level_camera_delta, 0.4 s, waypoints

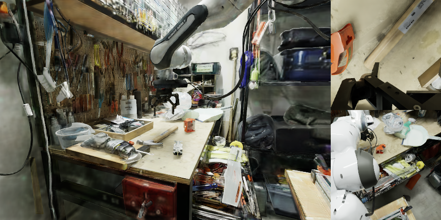R -9 160 776, 0 100 9, -98 2 -21, 88. Camera 252, 0 17 99, 100 1 0

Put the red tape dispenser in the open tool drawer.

R635495528490535502501
